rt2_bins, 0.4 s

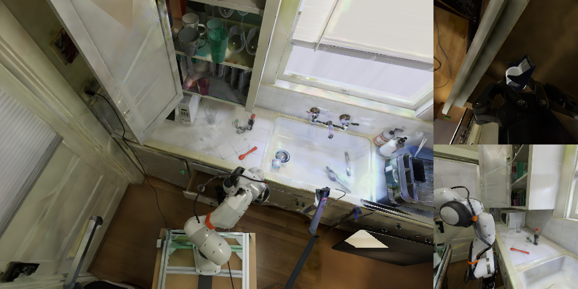R 372 -163 -299, 2 -12 -99, 96 30 -2, 60. Camera -95 -33 1493, 45 -1 -89, 0 -100 1

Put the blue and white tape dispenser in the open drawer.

0 128 128 121 128 128 128 183
